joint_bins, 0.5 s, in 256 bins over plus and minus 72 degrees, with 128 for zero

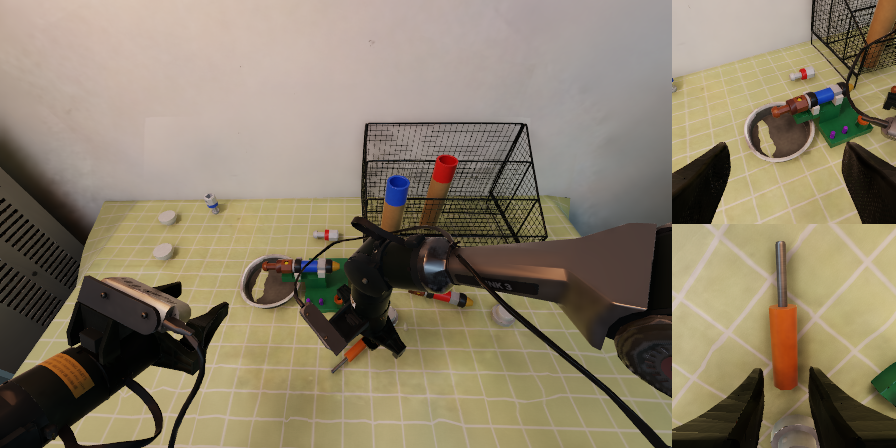R joints 48 113 -70 0 50 -80, 227 -19 32, 0 0 -100, 77 64 0, 28. L joints -25 28 -17 1 21 -1, 202 216 209, 82 -30 -49, -38 -92 -6, 70. Camera 20 22 548, 69 2 -73, 1 -100 -2

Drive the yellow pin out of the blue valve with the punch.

122 127 128 139 132 186 74 128 128 128 128 128 128 179
